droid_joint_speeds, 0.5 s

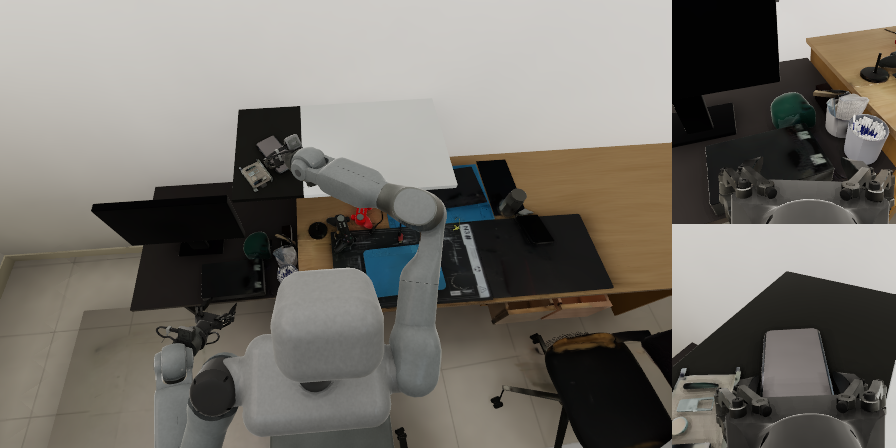R joints 52 78 -90 70 132 -23 19, 749 114 350, 67 42 -61, 53 -85 0, 87. L joints 117 -69 -71 -136 -23 32 33, 293 325 129, 78 -24 -58, -29 -96 0, 89. Camera -88 -42 1328, 48 -3 -88, -7 -100 -1

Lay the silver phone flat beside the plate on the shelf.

[0.16, -0.12, 0.04, 0.18, 0.08, -0.07, 0.08, 0.03, 0.00, 0.00, 0.00, 0.00, 0.00, 0.00, 0.00, 0.00]
